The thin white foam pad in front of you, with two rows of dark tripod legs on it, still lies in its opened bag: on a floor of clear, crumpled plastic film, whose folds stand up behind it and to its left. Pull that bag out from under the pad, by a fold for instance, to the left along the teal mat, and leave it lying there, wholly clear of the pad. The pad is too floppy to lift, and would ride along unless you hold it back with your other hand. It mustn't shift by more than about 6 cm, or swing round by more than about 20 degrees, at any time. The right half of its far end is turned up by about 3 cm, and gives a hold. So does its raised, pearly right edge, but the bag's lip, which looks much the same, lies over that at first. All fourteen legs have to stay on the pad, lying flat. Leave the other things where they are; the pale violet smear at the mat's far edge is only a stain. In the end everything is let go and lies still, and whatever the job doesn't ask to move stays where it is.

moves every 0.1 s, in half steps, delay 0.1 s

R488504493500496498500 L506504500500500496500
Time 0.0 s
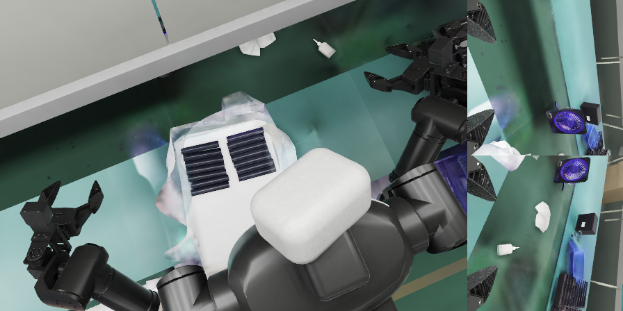C582 R603735354441558556569501572093e610728247 L401737271500558581600499501092e469725180

R473510485500492496500 L514508499498500494500
R446520469501482490491e526492459 L528518498497502488493
R425526456501474486491e537488448 L540526496495502482493
R409532439499466482484 L550532491495502478488e503494478
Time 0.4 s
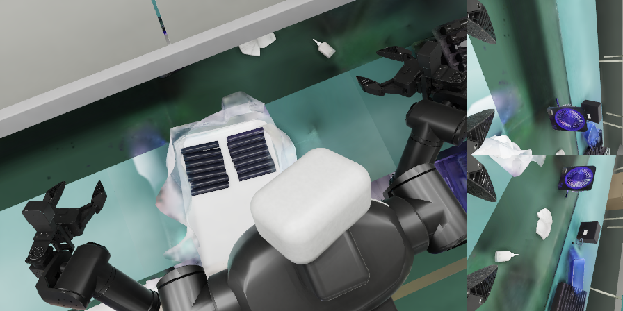C582 R594738349439561550561496579088e613727242 L406740271504560580600491501089e469725179

R398530437501464482488 L554534491495502476491e505492474
R394528436501464482484e544480466 L551536487493502476489
R394528434501464482489e561474477 L551534489493502476492
R394530428501462482484 L555534489493502476489
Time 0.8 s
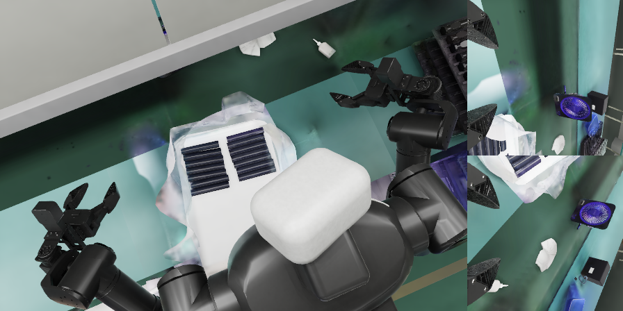C582 R573744337437569536538488592070e620724236 L416747269515561577597474501076e471724176

R394530430501462482489 L555536489495502476492
R394530432501462482484e536488532 L558536491495502474488
R392530434501462482489e531492548 L555536489493502474491e505494482
R392532436501462482484 L556536493495502476488e501494484
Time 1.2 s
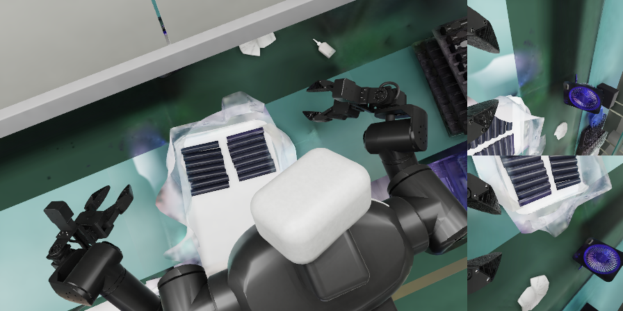C582 R553750324440578520512484598053e626722240 L428754267528560575591457501064e473724175

R390534438501462484489 L550540491493502476492
R397540444501464484485 L550538495493502476489
R403546451501466484490 L548536501493502476493
R422548464501472486490 L542530508495502480491
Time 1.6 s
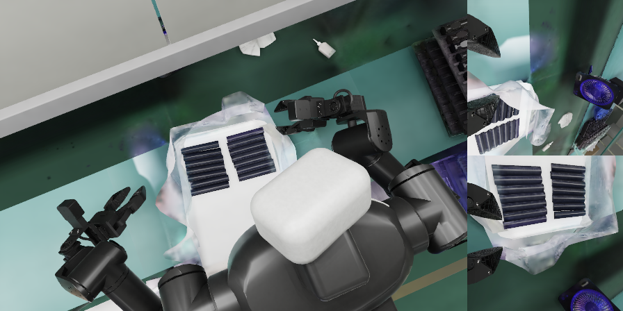C582 R535757314446583509489483598039e625723250 L436760266536559572584446503055e473724174

R437548475501478490494 L535526514497500482494
R459536488500490496500 L523516515499500488495
R474526497 L513510513500500492500
R488514501 L504502508e490498499
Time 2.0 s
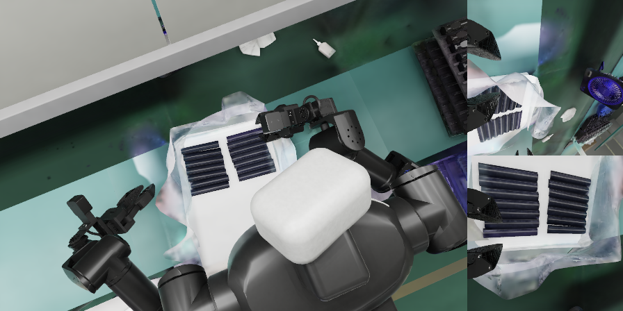C582 R524766310450586503476483596032e619724257 L442765268543557570578437504048e474724176

R496504500 L502500504e490496497
hold
hold
hold
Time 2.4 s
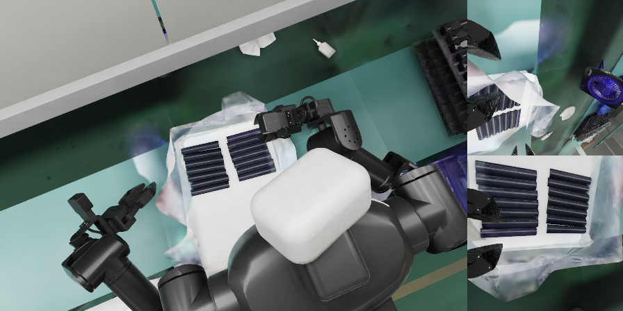C582 R524767310450586503476483596032e618725257 L442765269543556570577436503047e473724176

hold
R498506508 L504500508
R497512516 L511498519
R494526530 L524504539
R490536539 L535510552
R486546537 L539518558502502498493
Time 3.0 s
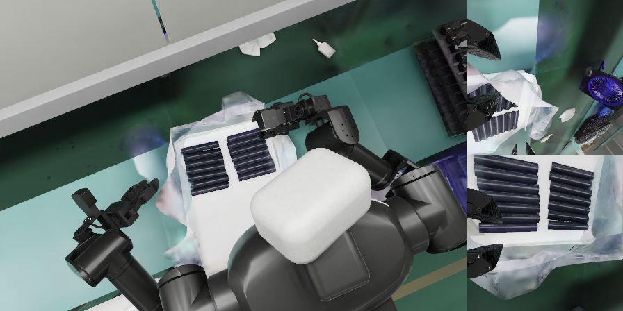C582 R522771315450586502476483596032e616725258 L446767274543557570577437504047e474726179

R482548529 L537524558502502500493
R477548519 L535528554500502500493
R475548511 L535528552e507508526
R476542503 L528524545e503504518
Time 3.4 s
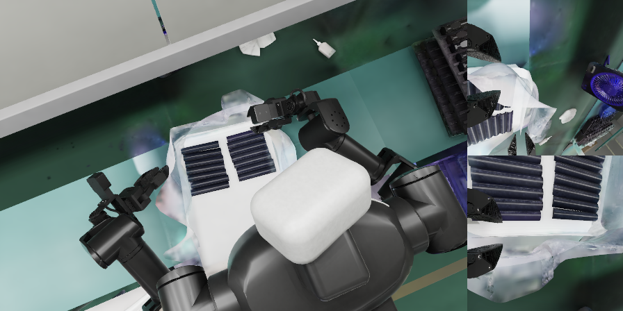C582 R518781320450586503477483596032e612726260 L452773285543557570577437504040e477728186

R480536501 L524522535
R486524501500500500493 L517514525
R492516498500500500493 L513508519
R494508498500500500470 L505504512502500500461
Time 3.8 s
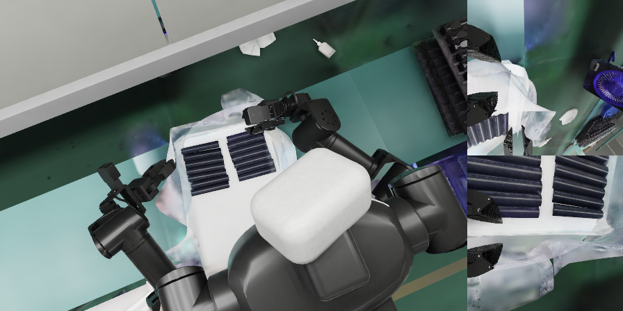C582 R515786320450586503477483596027e609727261 L456777289544557570577436504039e477729188

R496506498500500500473e505496514 L505502510502500500461e490498493
R496502498500500500483e505496514 L502500506502500500470e487496491
L498502498500502500490
hold
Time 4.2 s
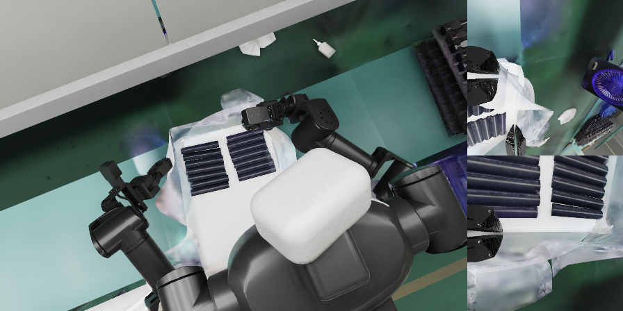C582 R514787320449586503477483596002e610726262 L456777291544556570577436503002e477728188

hold
hold
hold
L492500496500500502499
L486498493498500504499
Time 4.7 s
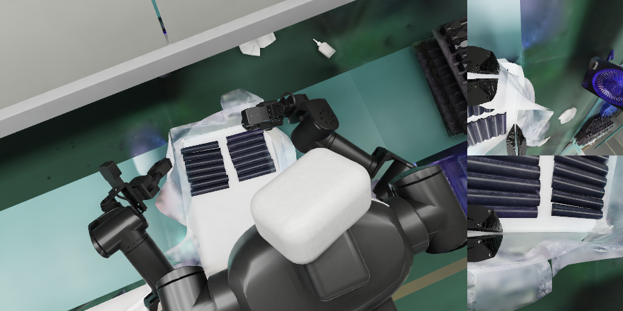C582 R514787320450586503476483596002e610726262 L456777291544556570577436503002e476728187

L465494484499500510499
L445492477499498514499
L424490468499498518499
L412490463499500520499e452478461
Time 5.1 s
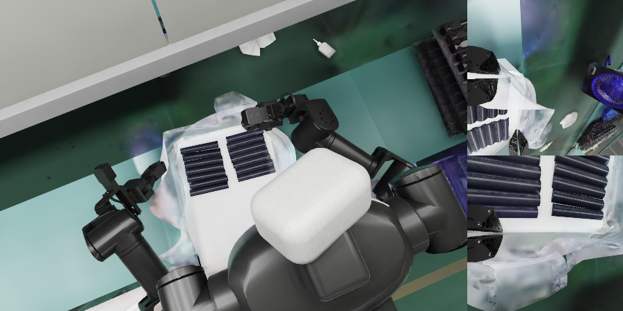C582 R514787319450586503476483596002e610726262 L448776287540560569581442503002e471726184

L402490457499500524499e450474457
L393492454497498526499
L393492454497498524499
L395492454499498524499
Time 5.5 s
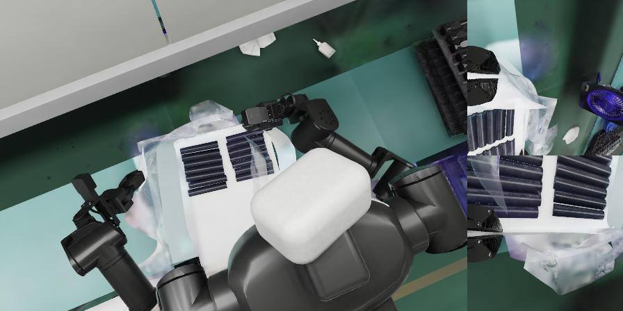C582 R514787320450586503476483596002e610726262 L430774279531566569589455503002e464722177

L395494452497498526499
L397496450497498524499
L397494452499500524499
L399496451497500524499
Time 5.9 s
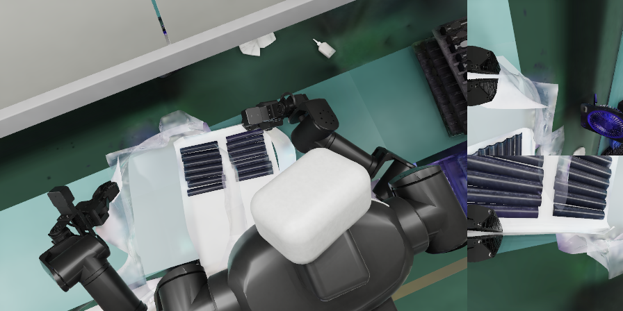C582 R514787320450586503477483596002e610726262 L409773269519570569596471504002e458718172

L401496451497498524499
L401496451497498524499
L403498451497498522499
L401498453497500522499
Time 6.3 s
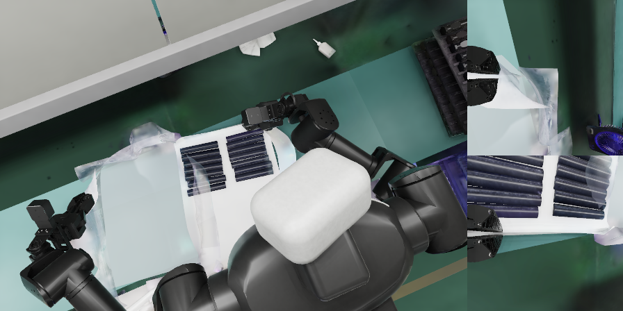C582 R514787320450586503477483596002e610726262 L392772262508573568599486504002e454714169

L403498453499500522499
L403498451499498522499
L409502455497498520499
L416502459497498520499
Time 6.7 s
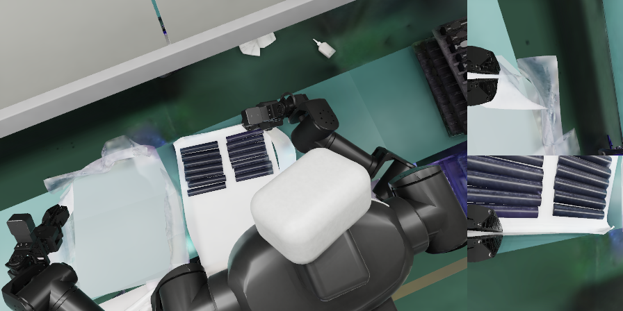C582 R514787320450586503477483596002e610726262 L371772252495574567600503504002e449711169

L428502466499498516499e485496511
L440504469499498514499
L457504480501498510499
L471502484
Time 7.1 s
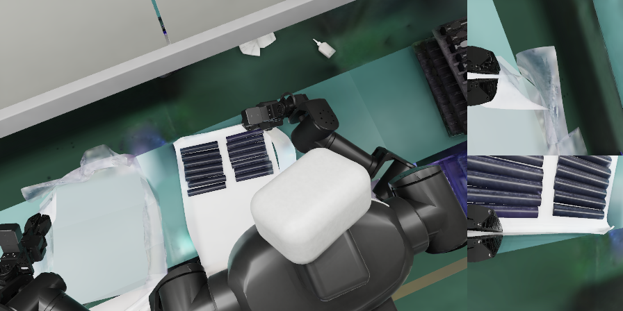C582 R514787320450586503477483596002e610726262 L360773247488574567599513504002e446710170

L485502491
L492502494
L498502496
hold
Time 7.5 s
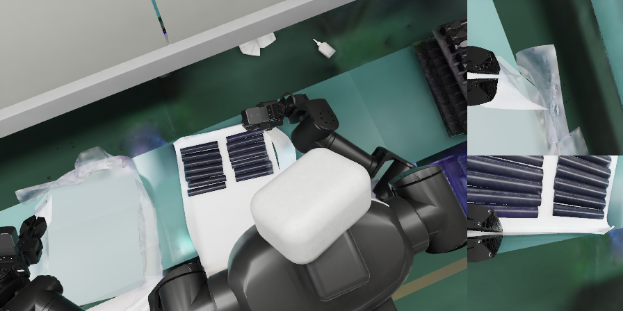C582 R514787320450586503477483596002e610726262 L357773246486573567599514504002e445709170

hold
R502500500500500500521 L498500498498500502529
R502498500500500500521 L498498496500500502529
R508486500500500500520 L503486490500500500527
R514476497500500500510 L507476486500500500513
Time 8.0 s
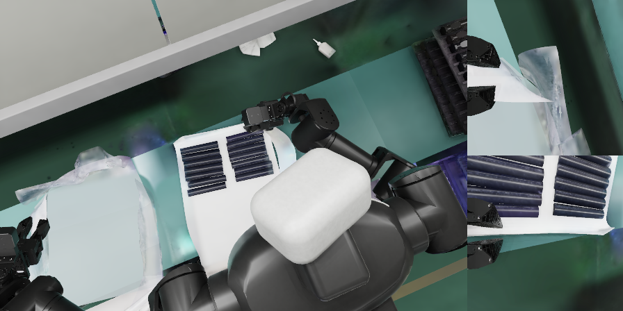C582 R515787320450586503477483596018e610726262 L357773244485574566599515505024e446709169

R526454501500500500512 L513450475502502500514
R536436498500500500509 L518432465502502500510
R540424502502500500515 L516420461500500500516
R542424498502500500511 L520416463500500500512
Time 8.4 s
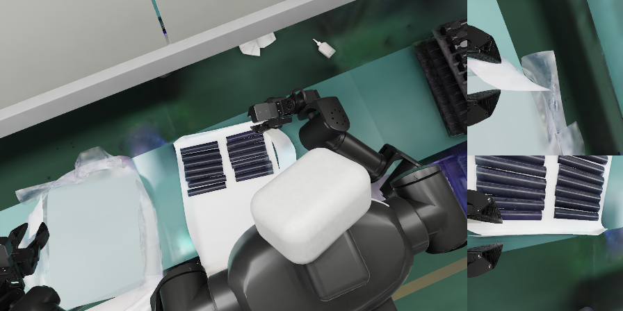C582 R522775319450587503476484596033e616725263 L360761237486574566599514505042e449707163

R532440500502500502511 L515432473502500502512
R522456499500500502507 L511452479502502502508
R512480497 L509476489500502500505
R504494500 L504490498
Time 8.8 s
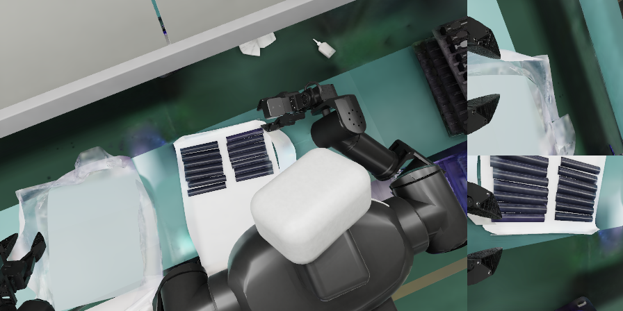C582 R527765319450586503477483596044e620723263 L362751232485574566599515505054e451705159

R500500498 L504496504
L502498504
L502498502
L504498502
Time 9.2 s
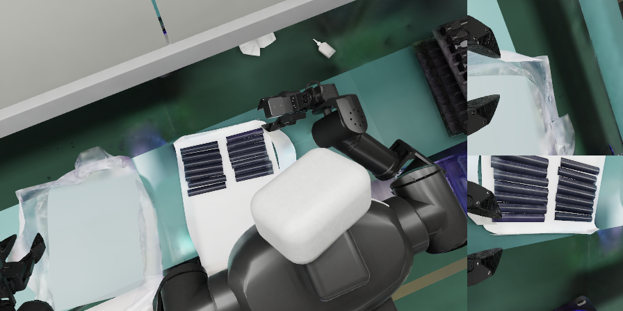C582 R527766319450586503477483596045e620723263 L362751233485574566599515505054e451705158

L502498502
hold
hold
hold
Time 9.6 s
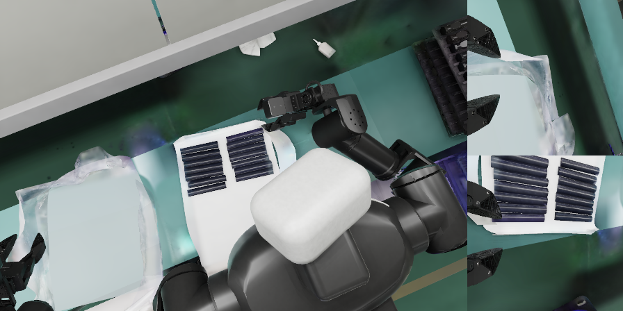C582 R527766319450586503477483596045e620723263 L362751233486574566599515505054e451705158

hold
hold
hold
hold
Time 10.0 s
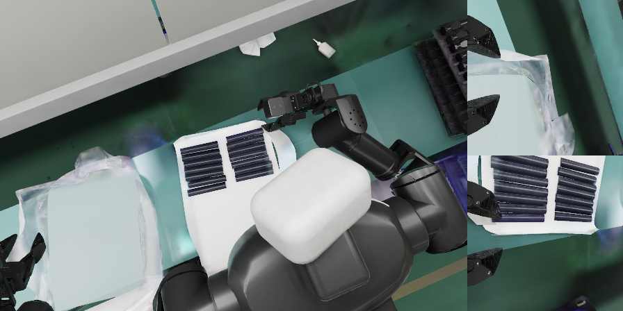C582 R527765319450586503477483596045e620723263 L362751233486574566599515505054e451705158

hold
hold
hold
hold
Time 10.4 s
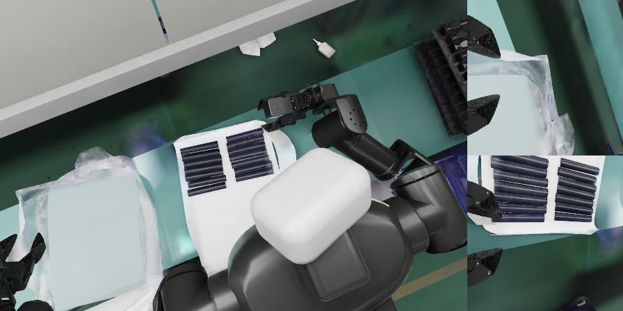C582 R527765319450586503477483596045e620723263 L362751233486574566599515505054e451705158

done
